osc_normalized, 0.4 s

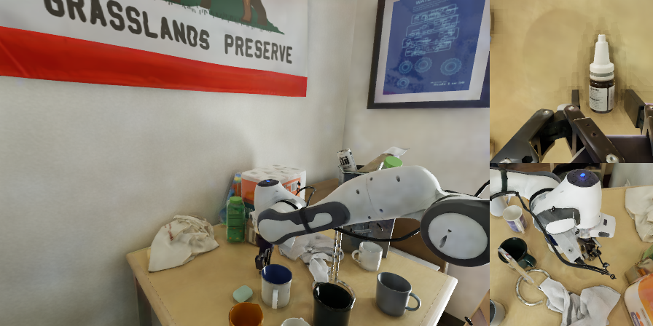R 818 39 19, 10 -11 -99, -46 88 -15, 49. Camera 257 577 573, 77 -60 -21, -61 -79 2

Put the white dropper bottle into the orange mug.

[0.003, 0.000, 0.003, 0.010, 0.007, 0.001, 0.77]
